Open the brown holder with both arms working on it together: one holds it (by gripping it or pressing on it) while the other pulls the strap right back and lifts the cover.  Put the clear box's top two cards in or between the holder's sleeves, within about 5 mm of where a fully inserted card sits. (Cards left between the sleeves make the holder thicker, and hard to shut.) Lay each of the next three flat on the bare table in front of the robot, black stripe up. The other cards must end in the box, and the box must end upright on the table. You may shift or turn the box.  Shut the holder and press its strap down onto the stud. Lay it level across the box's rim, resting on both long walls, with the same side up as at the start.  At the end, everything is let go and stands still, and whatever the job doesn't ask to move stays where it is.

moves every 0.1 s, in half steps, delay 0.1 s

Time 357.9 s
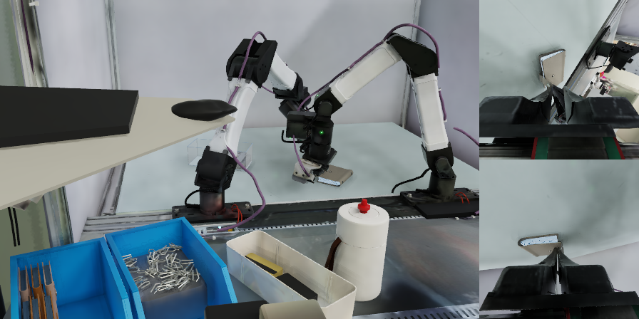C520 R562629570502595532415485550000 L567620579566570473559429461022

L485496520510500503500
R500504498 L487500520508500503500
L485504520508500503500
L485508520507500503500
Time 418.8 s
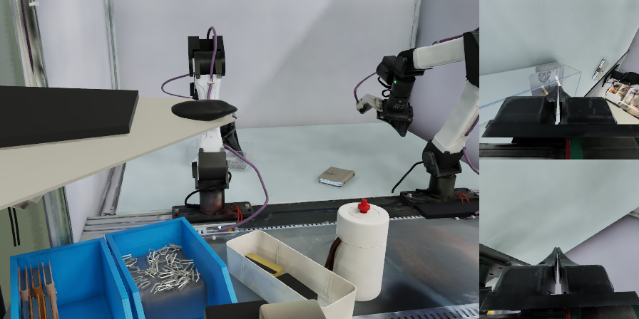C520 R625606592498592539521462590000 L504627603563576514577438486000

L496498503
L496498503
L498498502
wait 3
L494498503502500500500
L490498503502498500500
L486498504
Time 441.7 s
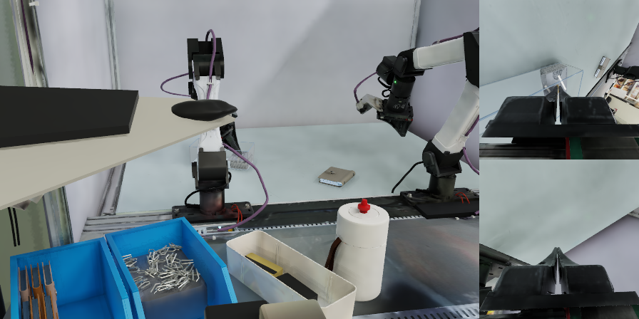C520 R625606592498592539521462590000 L503627606566574511575437478000

L478510501499494504500
L482510501499494504500
L488510500499496504500
L492510499
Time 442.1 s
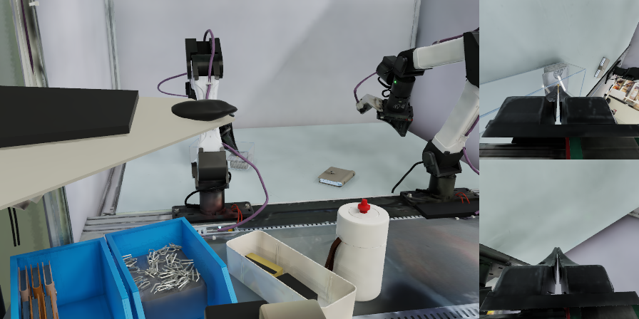C520 R625606592498592539521462590000 L501627607566574513575437479000

L494510499
L494510499
L494510499
L494510499
L494508499
L494508499
L494508499
L494508499
L494508499
L494508499
L492508499
L492510499
L494500499499500504500
L496490499499506504500
L496484501499506504500
L498476500499504504500
L502474498
L508472497
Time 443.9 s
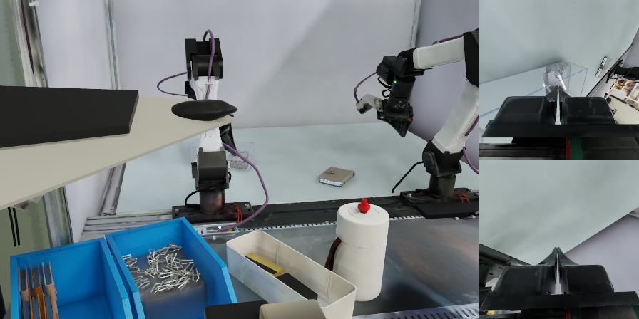C520 R625606592498592539521462590000 L500627607564576511576438479000

L527474492
L541474488
L549474487
L552478484
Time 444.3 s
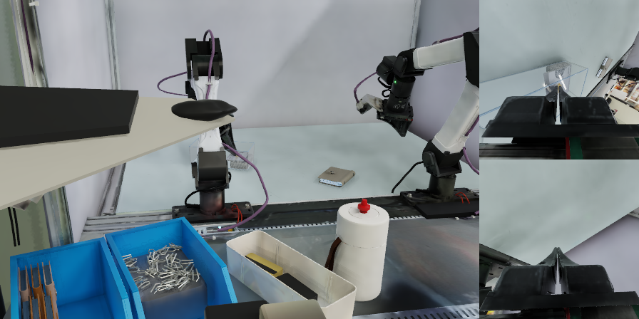C520 R625606592498592539521462590000 L500627607563577512577440480000

L558480483499502494500
L558484481499502492500
L554484484497502490500
L552486484499502490500
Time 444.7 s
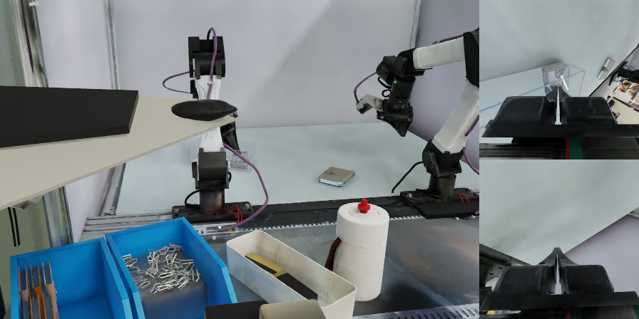C520 R625606592498592539521462590000 L502627606561578513579442479000

L550490485497502490500
L550496483499504490500
L548496483497504490500
L546496483497506490500
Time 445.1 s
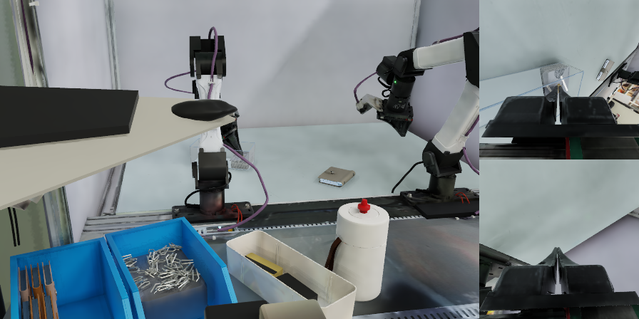C520 R625606592498592539521462590000 L504627606560578514579443480000

L544498483495506491500
L542498484497506490500
L542498484497506490500
L542498484497506490500
L542498484497506490500
L542498484497506490500
L542498484497506490500
L542498484497506490500
L542498482497506490500
L542498484497506490500
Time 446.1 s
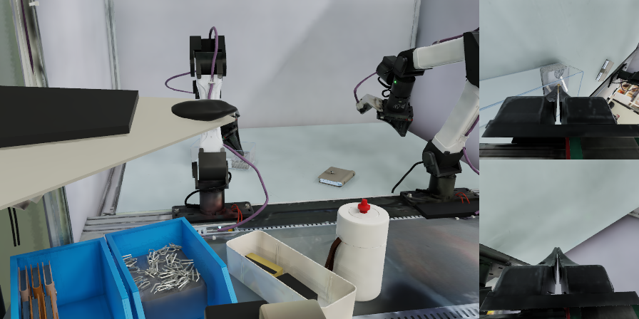C520 R625606592498592539521462590000 L504627606560578515579443480000

L542498484497506490500
L542498484495506491500
L542498484495506491500
L542498482495506491500
L500500500500500500500
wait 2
L508500499
L505502495499506492500
L503506493498510486500
L499506494498508486500
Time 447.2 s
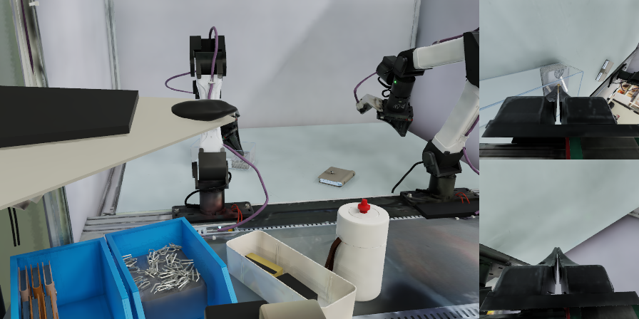C520 R625606592498592539521462590000 L504627606561578515579442480000

L493506495499506490500
L490506497499504496500
L486506498500502500500
L480506499498500502500
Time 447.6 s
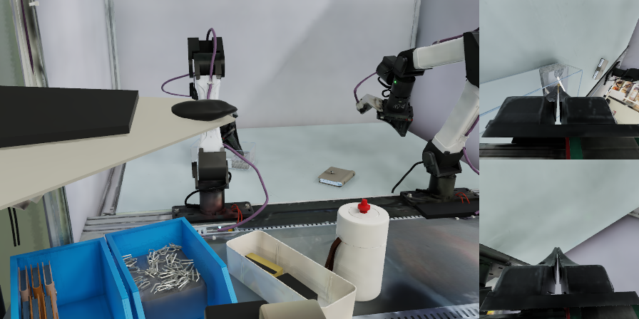C520 R625606592498592539521462590000 L504627606566573514574436480000

L476506500499498504500
L474506500499498506500
L474506502499498506500
L478508501499498506500
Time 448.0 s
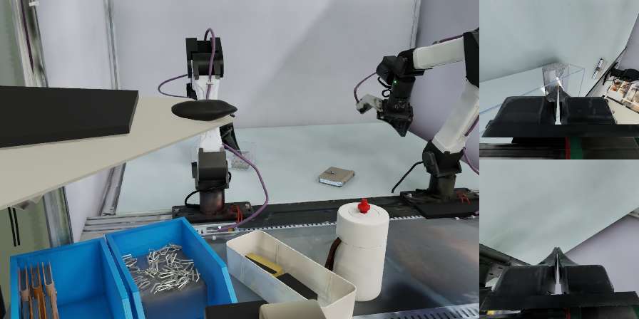C520 R625606592498592539521462590000 L502627606567573515574436481000

L484506500499500506500
L488506500499500506500
L490506499499500506500
L490506499499502506500
L490506499499500506500
L490506499499500506500
L490506499499500506500
L490506499499500506500
L490506499499500506500
L490506499499500506500
L490506499499500506500
L490506499499502506500
L486506500499500506500
L482506501499498506500
L482506501499498506500
L482506501499500506500
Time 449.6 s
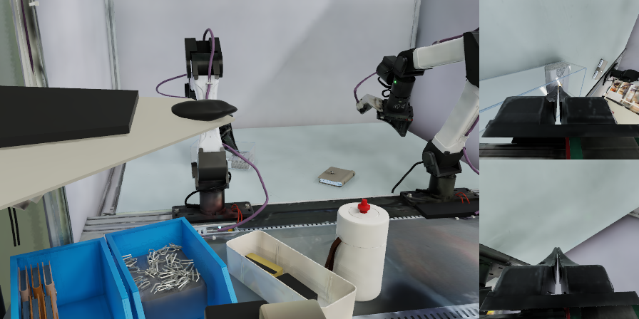C520 R625606592498592539521462590000 L501627606567573515574436482000

L488500502499508506500
L492494501501516506500
L492486501501514506500
L494478501503512506500
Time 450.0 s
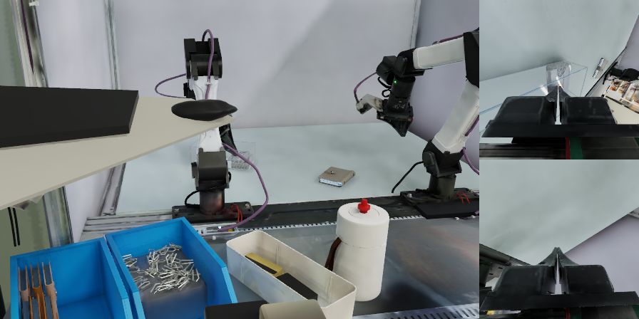C520 R625606592498592539521462590000 L500627606567573513574435481000

L494472501503508506500
L498464500
L504464501
L508466501
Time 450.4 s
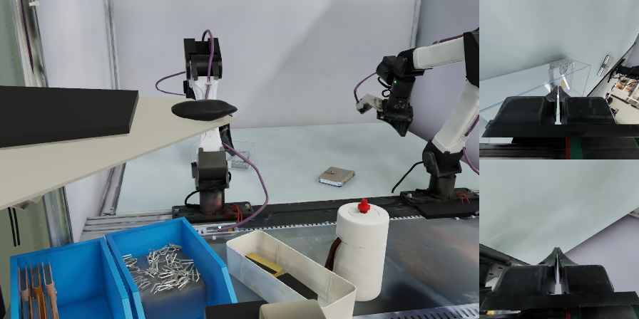C520 R625606592498592539521462590000 L498627606563577511577440479000

L514464500503502492500
L520460501502500488500
L525458502502500486500
L527458502502500486500
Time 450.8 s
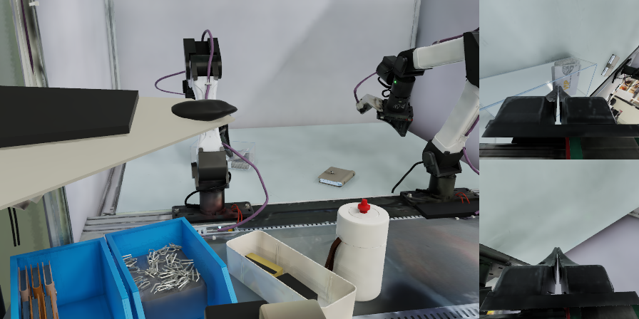C520 R625606592498592539521462590000 L496628606560579511579443478000

L525458504502500486500
L525462504504500485500
L521466505504500487500
L519472503504500487500
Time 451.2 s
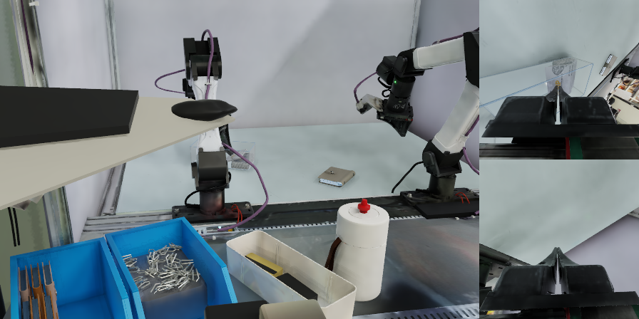C520 R625606592498592539521462590000 L496626606562578511578441478000

L513476504505500491500
L509480505505500495500
L503486506
L501492504
